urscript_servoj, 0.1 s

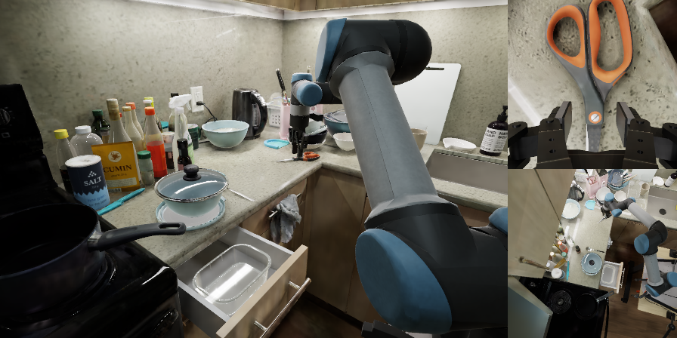R joints -228 -36 56 -110 -90 74, 644 -511 39, 0 -1 -100, -85 53 0, 38. Camera 103 429 420, 58 -71 -39, -77 -63 0
servoj([-3.9757, -0.6314, 0.9789, -1.9196, -1.5724, 1.2927])
rq_move(140)

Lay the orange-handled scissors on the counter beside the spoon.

servoj([-3.9746, -0.6224, 0.9865, -1.9337, -1.5726, 1.2936])
